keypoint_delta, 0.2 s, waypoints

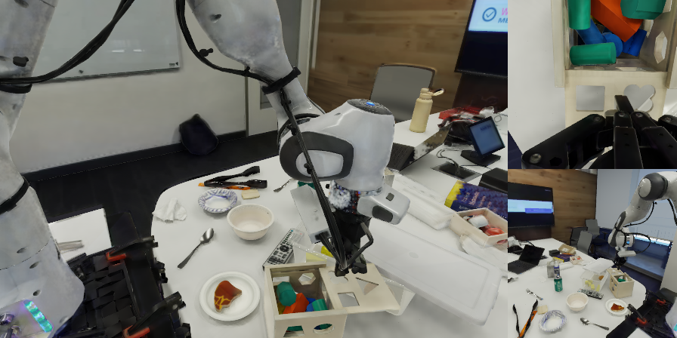R 177 468 462, 0 100 0, -12 0 99, 0. Camera 651, 0 45 89, 100 0 0

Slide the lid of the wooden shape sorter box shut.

R506534502499500504501500496
